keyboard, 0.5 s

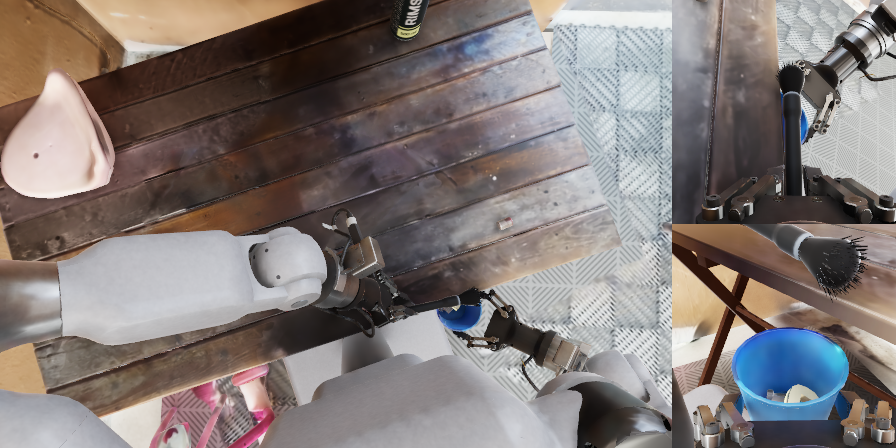R 218 891 -88, -77 53 36, 42 0 91, 75. L 117 764 -81, 65 72 -25, 21 -49 -85, 15. Camera 800, -2 100 9, 100 2 0

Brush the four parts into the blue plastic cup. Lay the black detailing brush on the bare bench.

R> x41 L> d18 r24 w54 k1 q2 x15
